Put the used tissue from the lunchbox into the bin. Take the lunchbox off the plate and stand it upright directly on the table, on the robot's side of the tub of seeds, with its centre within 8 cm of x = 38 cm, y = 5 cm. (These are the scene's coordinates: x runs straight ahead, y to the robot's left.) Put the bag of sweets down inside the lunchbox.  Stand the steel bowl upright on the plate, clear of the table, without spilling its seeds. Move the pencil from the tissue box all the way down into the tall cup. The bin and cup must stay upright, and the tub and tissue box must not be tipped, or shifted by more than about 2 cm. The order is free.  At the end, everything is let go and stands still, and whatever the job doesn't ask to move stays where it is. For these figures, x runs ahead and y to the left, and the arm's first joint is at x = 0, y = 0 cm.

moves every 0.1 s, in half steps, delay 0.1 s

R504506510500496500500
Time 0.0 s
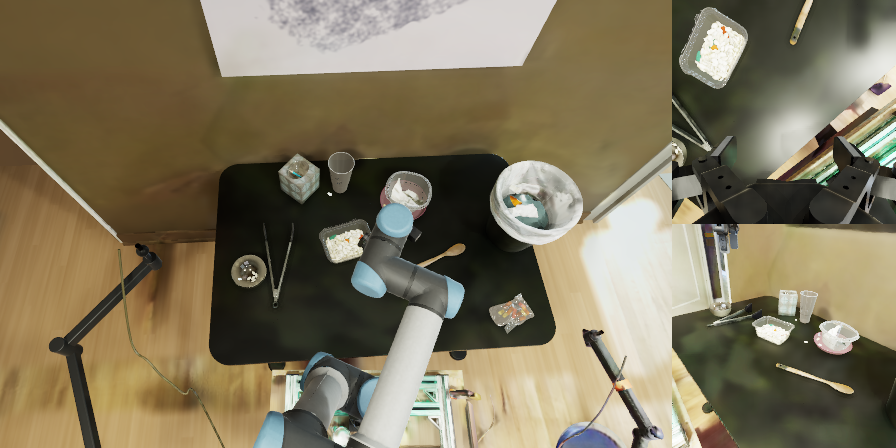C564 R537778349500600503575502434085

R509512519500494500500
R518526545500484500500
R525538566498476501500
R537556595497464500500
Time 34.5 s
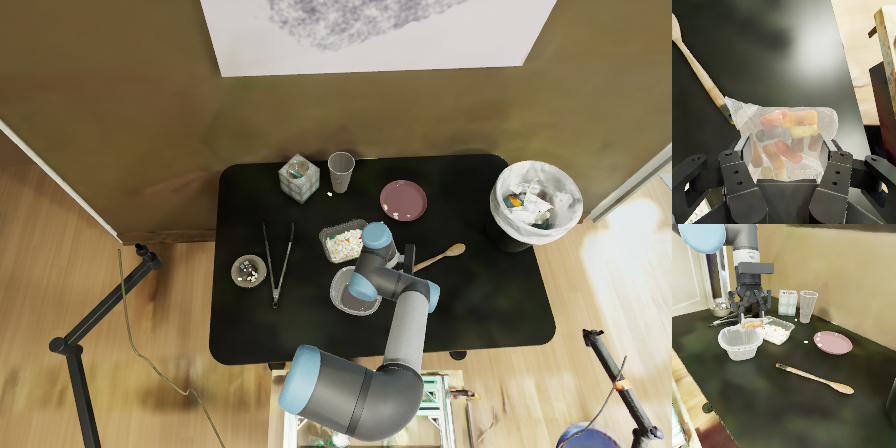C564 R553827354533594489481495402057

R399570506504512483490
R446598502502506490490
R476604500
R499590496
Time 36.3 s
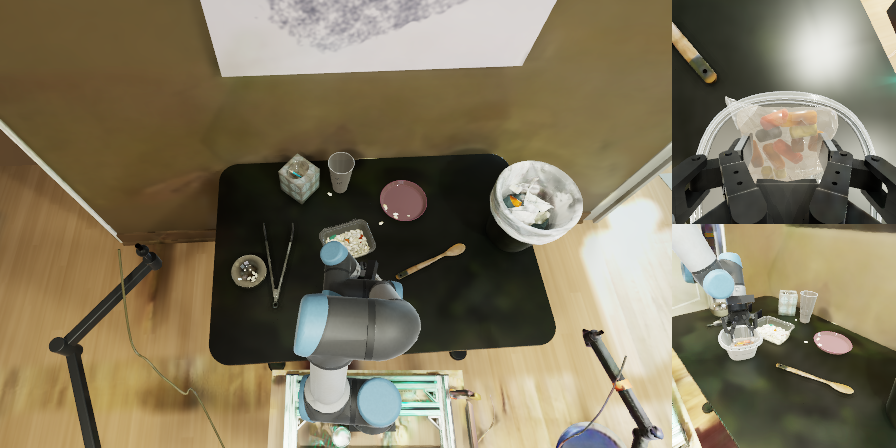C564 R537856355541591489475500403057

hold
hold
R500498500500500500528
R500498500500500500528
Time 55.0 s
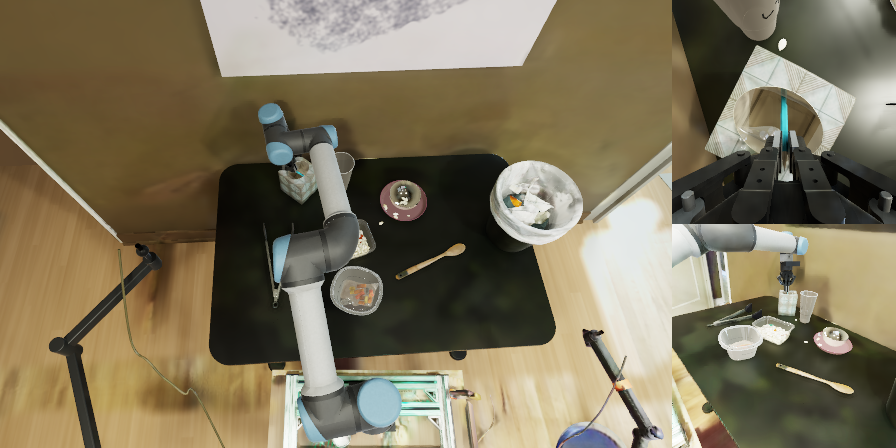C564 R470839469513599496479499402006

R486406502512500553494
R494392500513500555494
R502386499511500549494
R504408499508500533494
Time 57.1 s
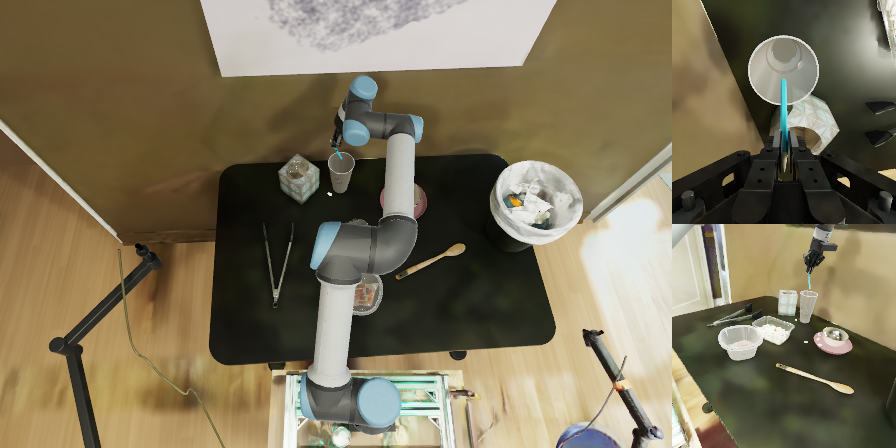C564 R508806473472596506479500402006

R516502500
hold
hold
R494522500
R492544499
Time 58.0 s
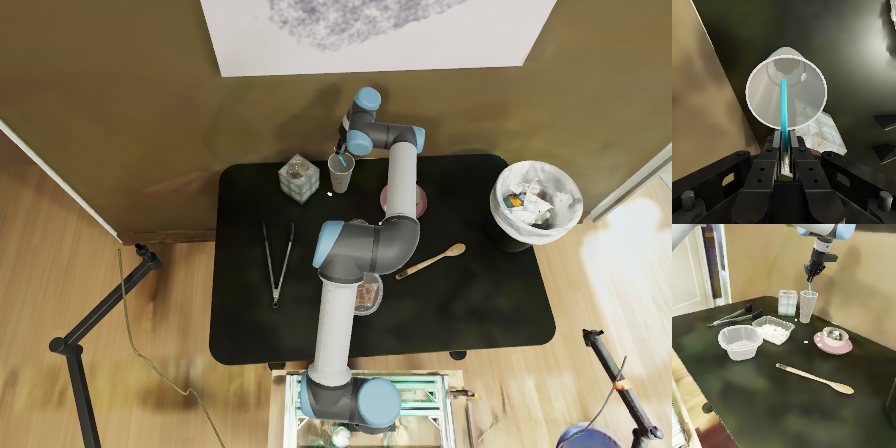C564 R511819473472596507479501402006

R496604498
R496600498
R496578498
R495560497
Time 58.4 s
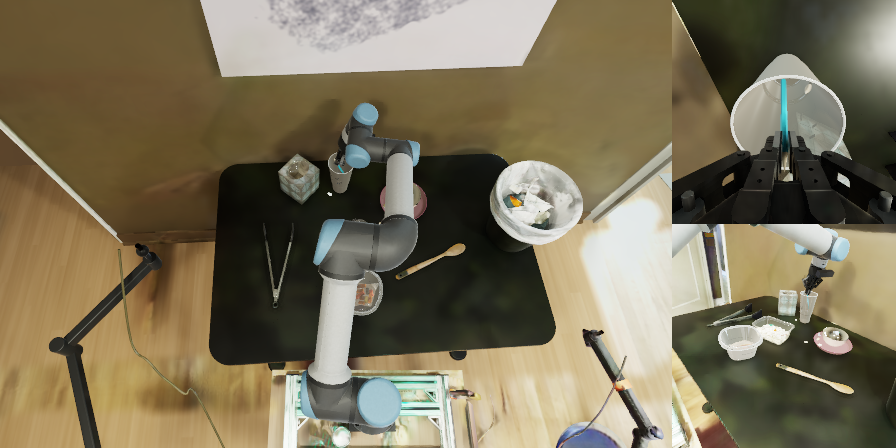C564 R511836473472596507479501402006

R496544498
R495542497
R495530497
R496520495
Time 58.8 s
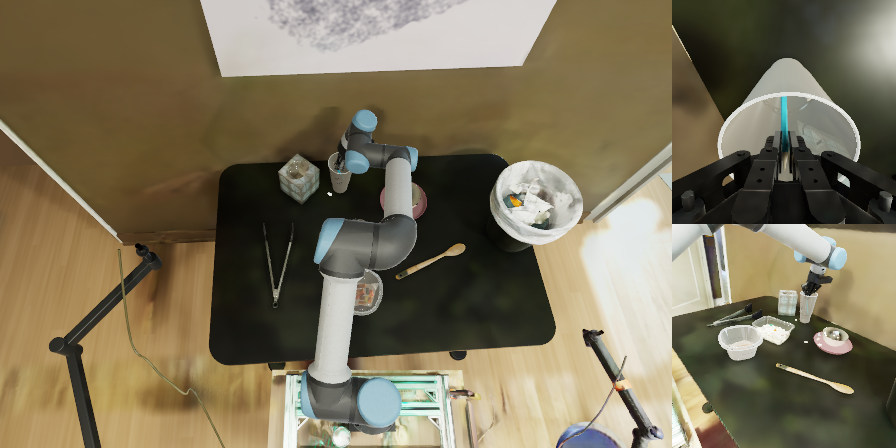C564 R511842473472596507479501402006

R496512498
R496512498
R496510498
R496510498
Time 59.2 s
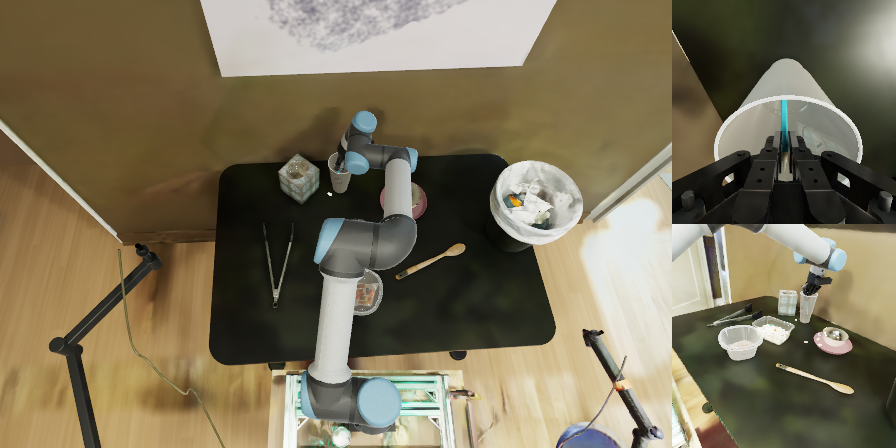C564 R511843473472596506479500402006

R497508497
R499504498
hold
hold
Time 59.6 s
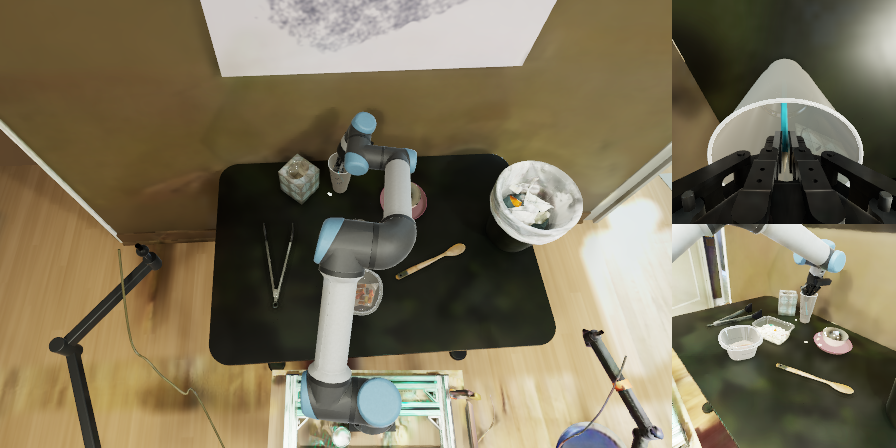C564 R510844472472596506479500402006

hold
hold
R498500501499500498514
R500500500499500498506
R500498500499500498506
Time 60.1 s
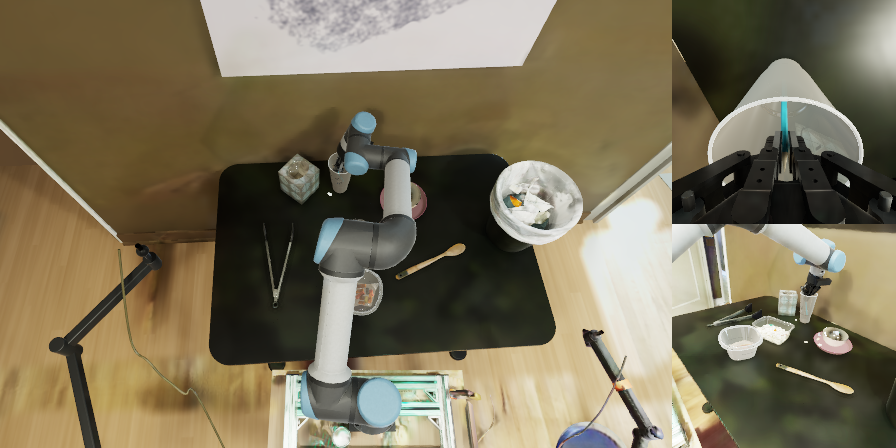C564 R510844472473596505479500402014

hold
R501484502
R501472502
R501446502
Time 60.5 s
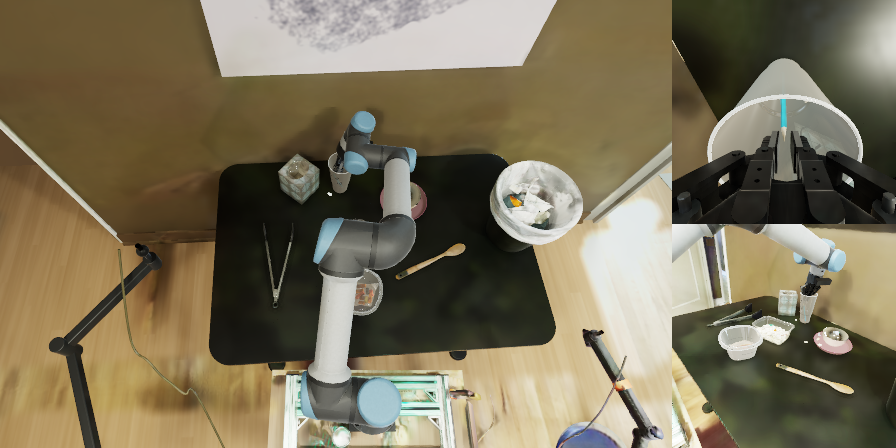C564 R510843472473596505479499402012

R500428500
R500400494503500500538
R501386489503500500538
R502380475502500499538
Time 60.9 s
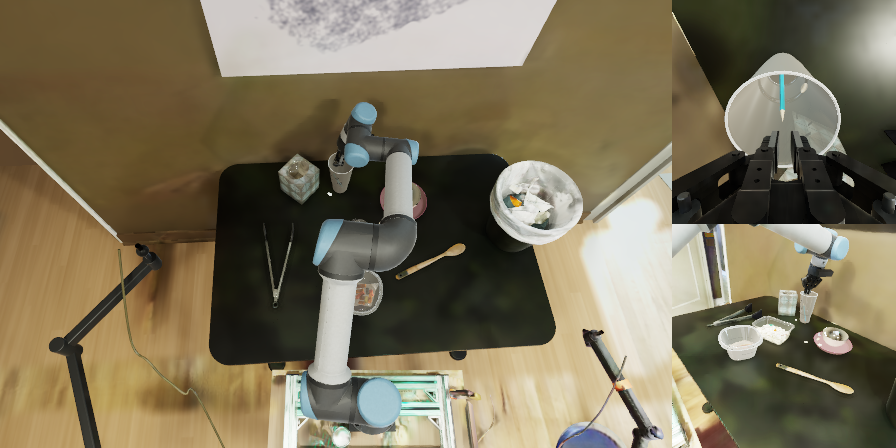C564 R510831472473596505479499402018

R503384463502500499526
R504410465502500499514
R503434473
R502468487
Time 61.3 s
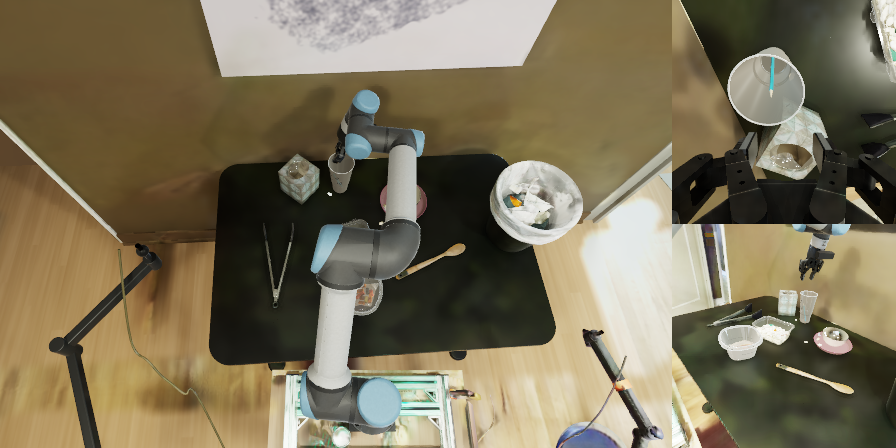C564 R510812466473596506479500402050

R502484493
R503496497
R504496499
R504494499
R504494499
R503496500
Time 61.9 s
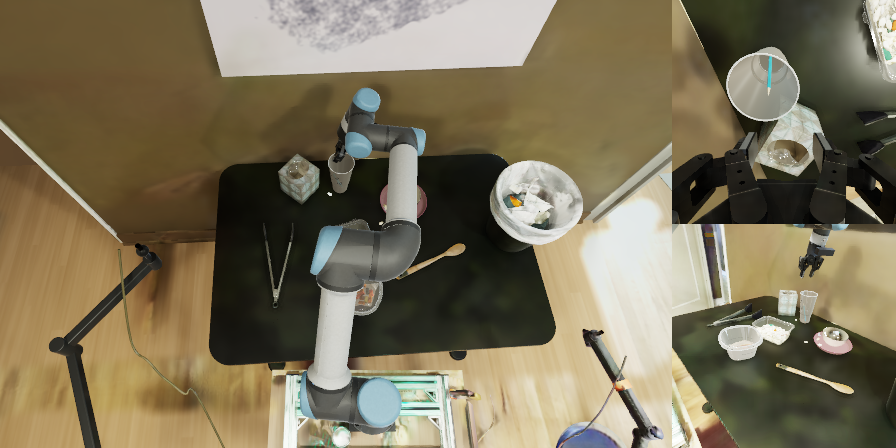C564 R510811465473596506479500402050

hold
hold
hold
hold
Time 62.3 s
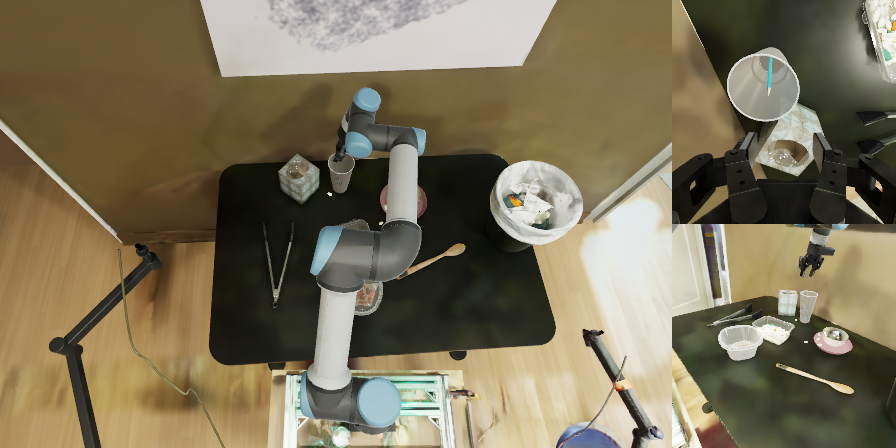C564 R510810465473596506479500402050

hold
hold
hold
hold
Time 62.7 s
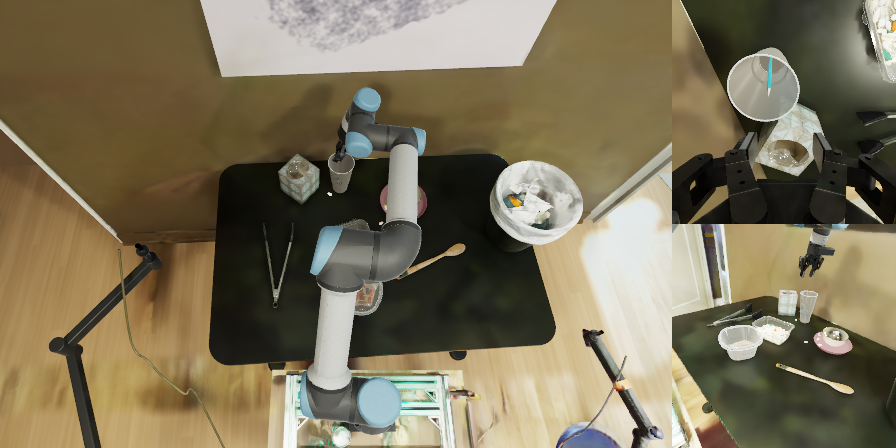C564 R510810465473596506479500402050

hold
hold
hold
hold
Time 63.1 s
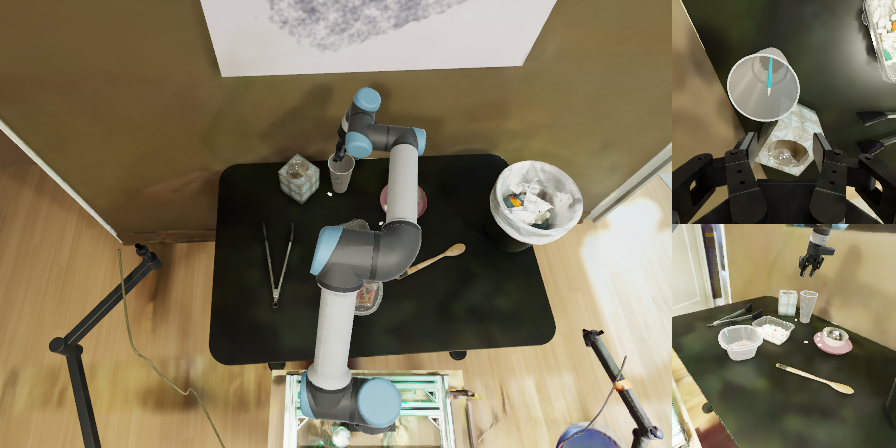C564 R510810465473596506479500402050

done
